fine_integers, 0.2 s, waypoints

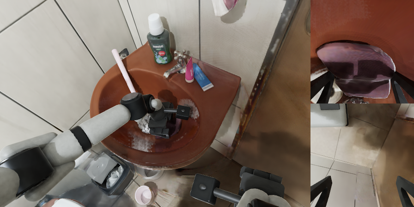R 317 -193 82, 3 -2 -100, 100 -3 3, 89. L 522 82 -117, -6 -25 -97, -98 -17 10, 77. Camera 262 -112 559, 43 35 -83, 35 -92 -20
31662,-19266,8234,22262,21651,50,8925,52164,8161,-11729,22389,-18514,1708,7677

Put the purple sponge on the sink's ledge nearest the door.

31662,-19266,8234,22262,21651,50,8925,52185,8122,-11065,22403,-18507,1693,7408
